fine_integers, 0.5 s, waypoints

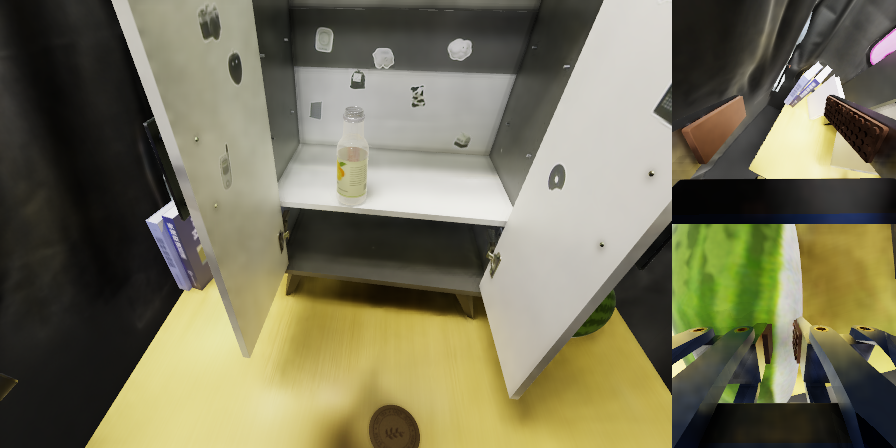R 595 -561 146, 11 24 -97, 92 -40 0, 15. L 319 527 432, 77 1 -64, 31 -88 36, 75. Base. Camera 20 1 730, 77 0 -64, 0 -100 0
59506,-56113,14593,-24935,-16313,-3342,1503,31908,52664,43177,25959,6627,12112,7540,0,0,0

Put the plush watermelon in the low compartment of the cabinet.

59504,-56082,14581,-24917,-16318,-3316,0,31900,52671,43169,25975,6629,12100,7540,-982,332,-89
